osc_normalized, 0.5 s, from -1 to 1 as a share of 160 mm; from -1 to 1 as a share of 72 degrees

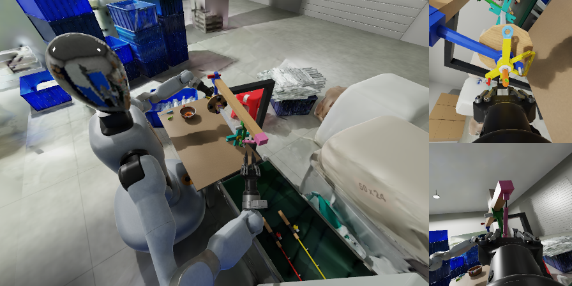R 452 -245 668, 47 80 37, 88 -40 -26, 28. L 613 273 588, 52 -77 -36, -50 7 -86, 28. Camera 75 -585 1304, 32 57 -76, 87 -49 0

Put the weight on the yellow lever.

[0.000, 0.000, 0.000, 0.000, 0.000, 0.000, 0.45, -0.011, 0.004, -0.019, 0.000, 0.000, 0.000, 1.00]
